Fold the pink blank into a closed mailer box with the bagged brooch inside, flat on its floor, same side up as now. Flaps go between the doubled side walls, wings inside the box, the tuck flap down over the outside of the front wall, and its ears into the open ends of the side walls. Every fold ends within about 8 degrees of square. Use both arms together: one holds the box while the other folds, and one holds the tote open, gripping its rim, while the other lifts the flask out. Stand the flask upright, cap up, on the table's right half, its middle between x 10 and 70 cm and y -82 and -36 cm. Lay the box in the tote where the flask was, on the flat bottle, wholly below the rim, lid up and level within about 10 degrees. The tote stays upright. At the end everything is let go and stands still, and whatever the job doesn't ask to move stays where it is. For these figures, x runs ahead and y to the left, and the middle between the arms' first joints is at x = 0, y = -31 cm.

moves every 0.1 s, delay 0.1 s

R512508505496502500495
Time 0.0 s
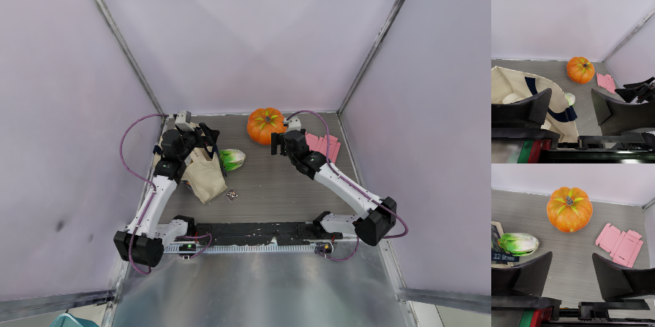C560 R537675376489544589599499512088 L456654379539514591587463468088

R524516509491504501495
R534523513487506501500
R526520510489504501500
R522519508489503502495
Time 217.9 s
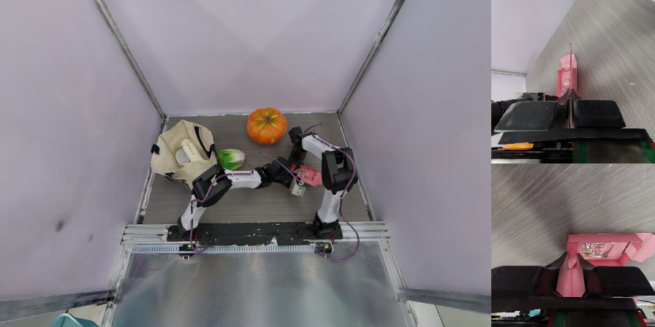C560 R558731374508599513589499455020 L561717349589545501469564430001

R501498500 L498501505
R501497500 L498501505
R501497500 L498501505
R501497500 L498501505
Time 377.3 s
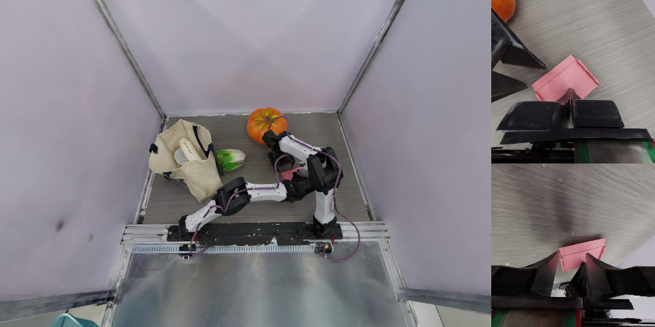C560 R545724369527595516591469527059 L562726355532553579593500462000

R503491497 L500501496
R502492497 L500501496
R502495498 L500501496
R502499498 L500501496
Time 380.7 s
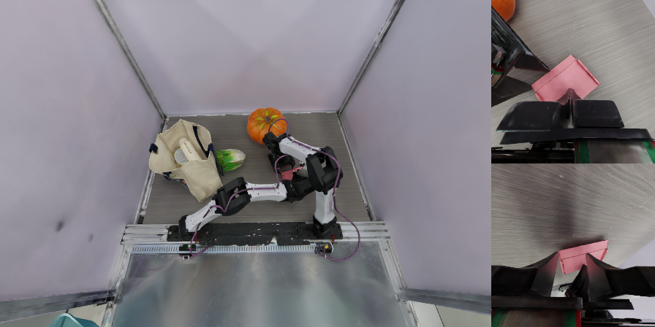C560 R546728368527595516591470528060 L562726355532553579593500462000

R503509505 L500501496
R504506505 L500501496
R505505505 L500501496
R504504505 L500501496
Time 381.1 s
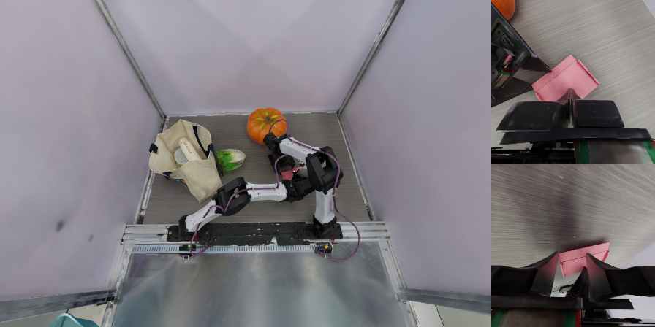C560 R546729369526595516592471527060 L562726355532553579593500462000

R504504504 L500501496
R504503504 L500502496
R504502504 L500501496
R504502504 L500501496
R504502504 L501501496
R504502504 L500501496
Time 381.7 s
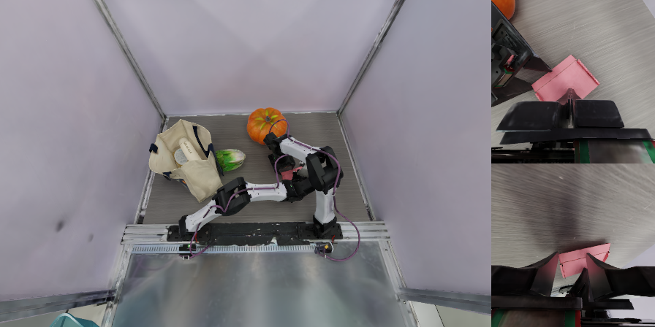C560 R546729369525595516592471527060 L562726355532553579593500462000

R504502504 L500501496
R503502504 L501501496
R503502503 L500501496
R503501503 L501501496
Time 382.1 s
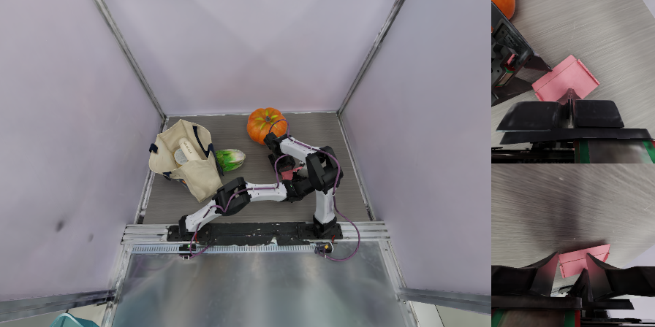C560 R547730369525595516592471528060 L562726355532553579593500462000

R502500501 L500501496
R502499500 L500501496
R502499500 L500501496
R502499500 L500501496
R502499500 L500501496
L500501496
L500501496
L500501496
L500501496
L500501496
R501498501 L500501496
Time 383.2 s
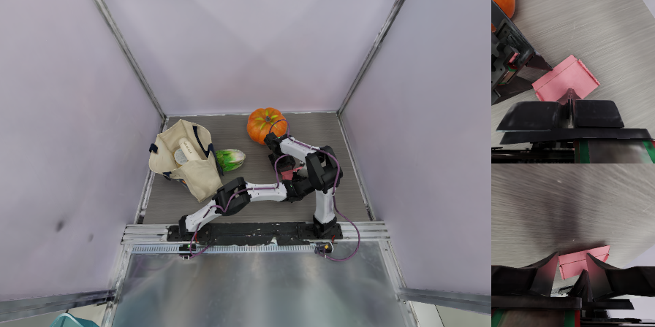C560 R547730370526595516592471528060 L562726355532553579593500462000

R501496501 L500501496
R500495501 L500501496
R499493502 L500501496
R499491502 L500501497
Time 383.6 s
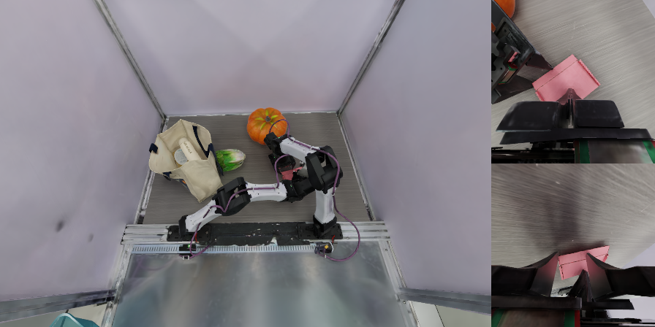C560 R547730370526595517591470527060 L562726355532553579593500462000

R498489502 L500501496
R498487502 L500501496
R498485501 L500501496
R498484501 L500501496
R498483500 L500501496
R497483499 L500501496
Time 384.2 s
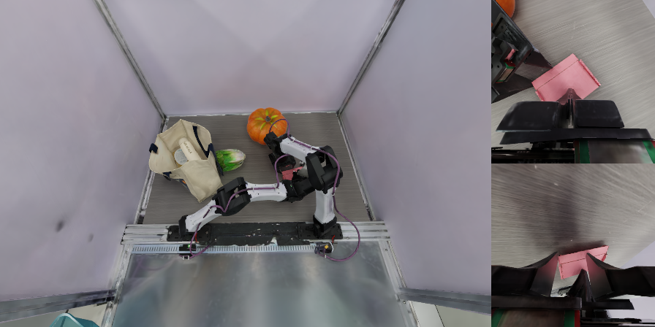C560 R547729370527595517591469527060 L562726355532553579593500462000

R497482498 L500501496
R497483498 L500501496
R497484498 L500501496
R497484498 L500501496
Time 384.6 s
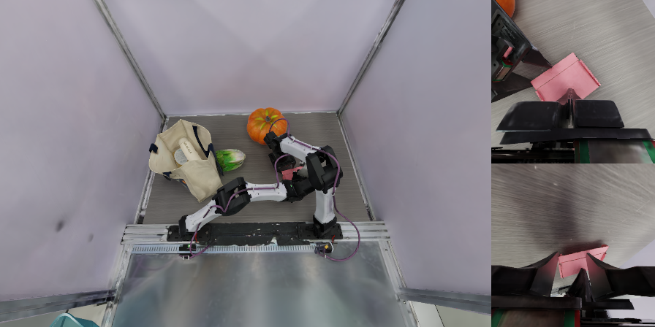C560 R548729371527595517591469527060 L562726355532553579593500462000

R497484498 L500501496
R497486498 L500501496
R497489498 L500501496
R497492498 L500501496
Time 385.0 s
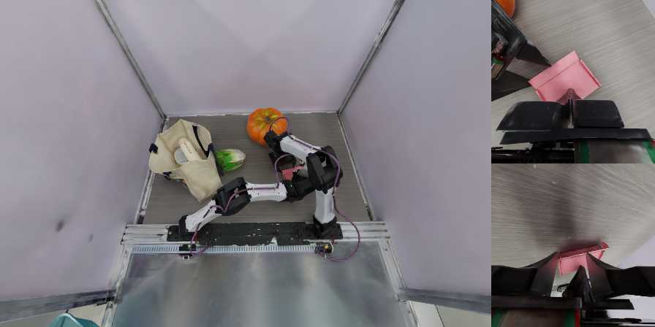C560 R548726370528595516591468527060 L562726355532553579593500462000

R496495499 L500501496
R496498500 L500501496
R495502501 L500501496
R494504502 L500501496
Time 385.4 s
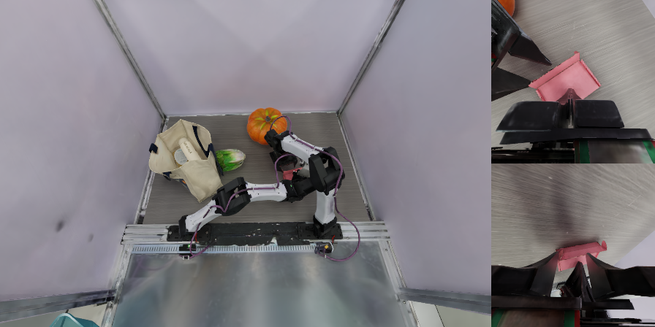C560 R549724370529594516591468527060 L562726355532553579593500462000

R494504502 L500501496
R494504502 L500501496
R494504502 L500501496
R495504502 L500502496
R496504502 L500501496
R497503501 L500501496
R498503500 L500501496
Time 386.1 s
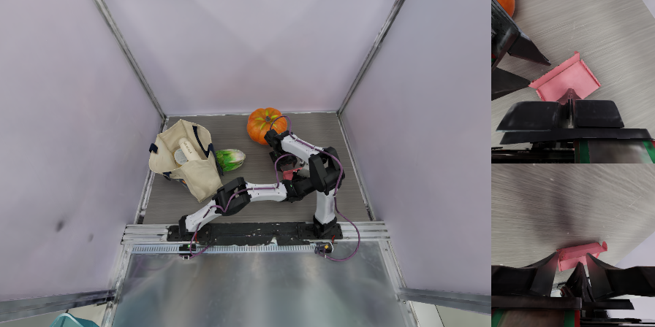C560 R548724370528595517591469527060 L562726355532553579593500462000

R498503499 L500501496
R500502499 L500501496
R500502499 L500501496
R501502499 L500502496
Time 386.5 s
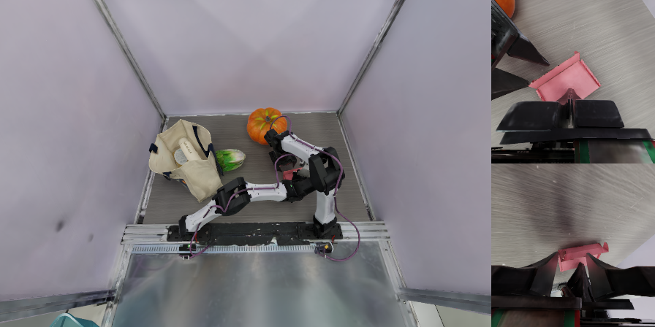C560 R547724370526595517591470527060 L562726355532553579593500462000

R501502499 L500502496
R501502499 L500501496
R501502499 L500501497
R501502499 L500501496
R501502499 L500501496
R497502505 L500501496
R494502510 L500501496
R491503510498502504495 L500501496
R491503505497503509495 L500501496
R492504499495504512492 L500501496
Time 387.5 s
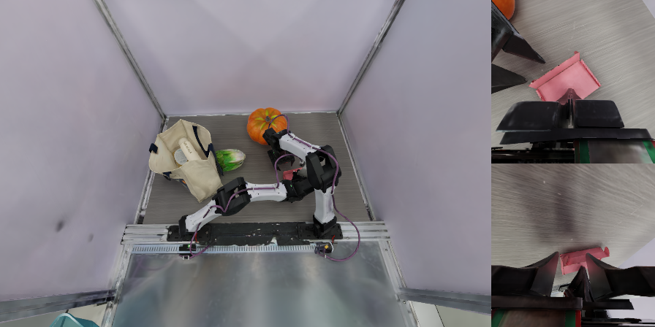C560 R545726373525595516592471527058 L562726355532553579593500462000

R492505498495504514495 L500501496
R494503499496503511500 L500501496
R492504499496503511500 L500501496
R491505498496503512500 L500501496
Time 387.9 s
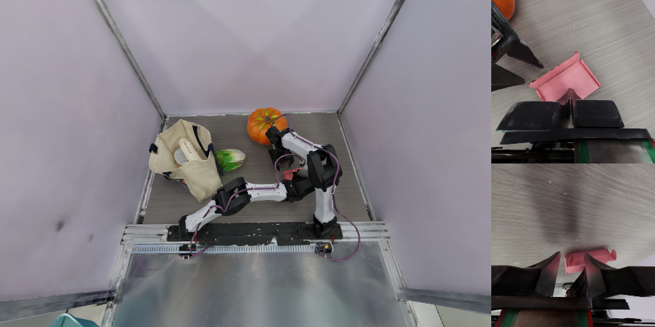C560 R544727372516598511595482525052 L562726355532553579593500462000

R492505498497503510500 L500501496
R492506499497503511492 L500501496
R492507498496503512492 L500501496
R494507497496503510494 L500501497
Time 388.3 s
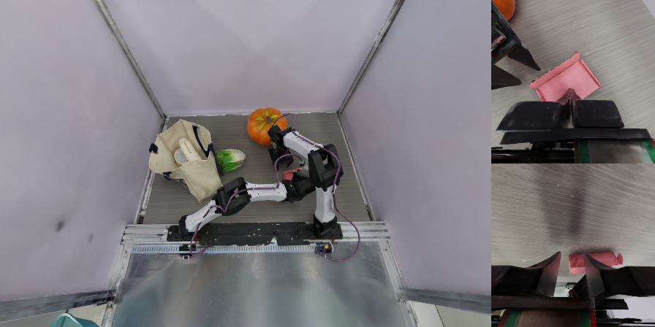C560 R541727373506599508597492523048 L562726355532553579593500462000

R497507496496502507500 L500501496
R499506494497501504500 L500501496
R499506494497501502500 L500501496
R500506494497501501500 L500501496
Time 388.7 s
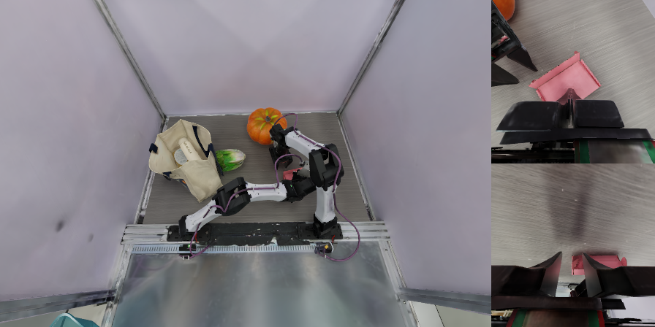C560 R540727373500600507598498521045 L562726355532553579593500462000

R502506494 L500501496
R502505494 L500501496
R502504495 L500501496
R501502498 L500501497
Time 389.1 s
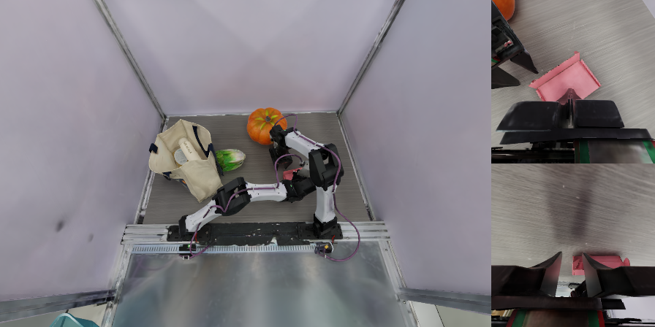C560 R540729372500600505598499521045 L562726355532553579593500462000

L500501497
L500501496
L500501496
R501500497500497500500 L500501496
R502500494500495500500 L500501496
R503500491501493500500 L500501496
R502498492501493500495 L500501496
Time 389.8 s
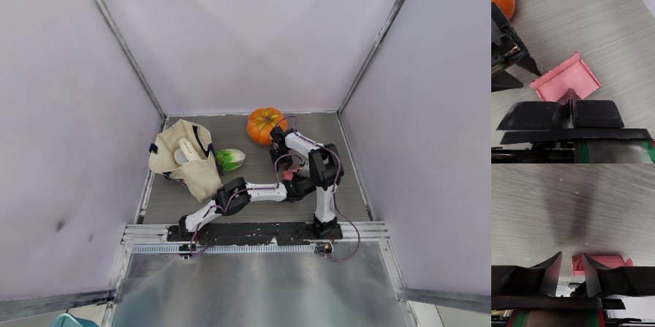C560 R541730370500600503598499521045 L562726355532553579593500462000

R501494494503494501495 L500502496
R498488499504495502490 L500501496
R497487501505496502493 L500501496
R496485503505496502489 L500501496
